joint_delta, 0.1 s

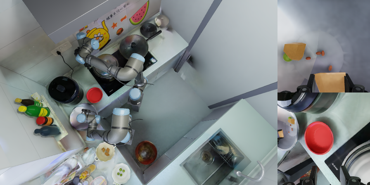R joints -103 -98 -81 -103 117 -23, 483 -332 349, -6 47 -88, 11 -87 -47, 40. L joints -80 -89 -136 -34 88 95, 436 145 79, 18 -2 -98, -98 -9 -17, 46. Camera -124 130 1582, 6 -26 -96, -97 -24 0

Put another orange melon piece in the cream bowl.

R500500500500500500501 L596629456455450494501
